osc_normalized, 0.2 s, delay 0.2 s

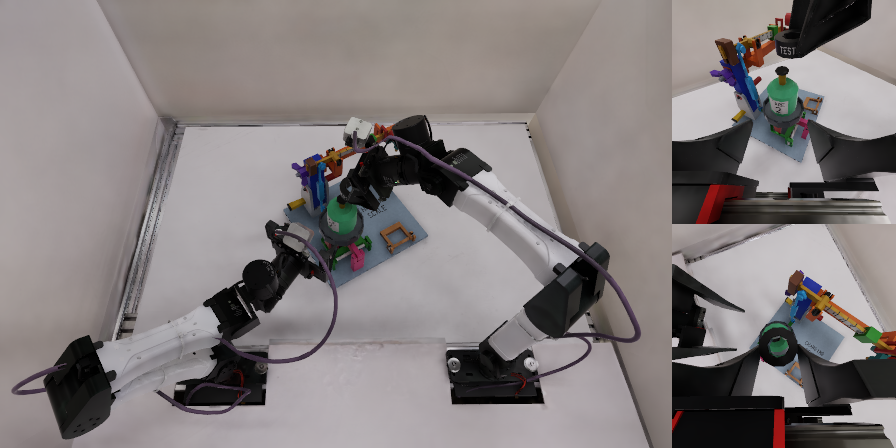R 313 3 270, 33 77 -55, 92 -39 -1, 56. L 233 88 196, 84 -54 -5, -54 -84 -1, 91. Camera -169 41 950, 50 1 -87, -1 -100 -1

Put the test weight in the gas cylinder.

[-0.006, 0.016, -0.022, -0.006, 0.016, 0.012, 0.68, 0.000, 0.000, 0.000, 0.000, 0.000, 0.000, -0.96]
